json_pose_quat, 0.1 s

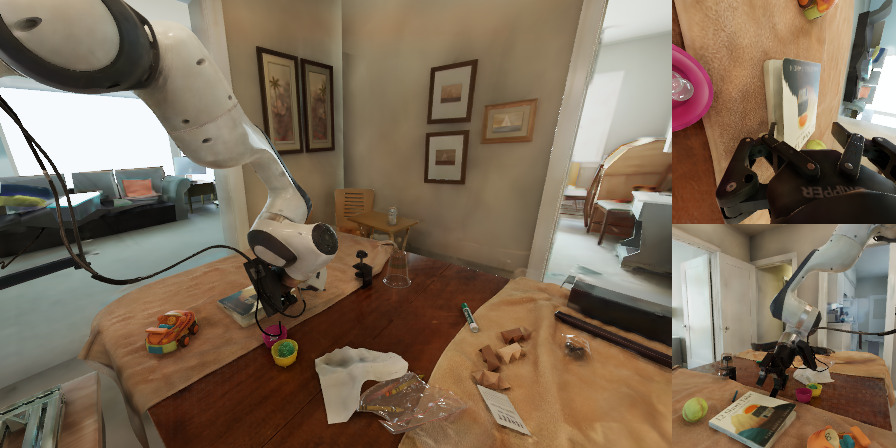R 532 192 64, -5 74 -67, -6 67 74, 88. Camera 232 -455 476, 63 72 -29, 75 -66 -1
{"arm": {"position": [0.532, 0.192, 0.064], "rotation": [0.011, 0.036, -0.913, -0.407], "gripper": 0.088}}

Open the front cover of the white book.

{"arm": {"position": [0.524, 0.188, 0.055], "rotation": [0.017, 0.037, -0.915, -0.401]}}
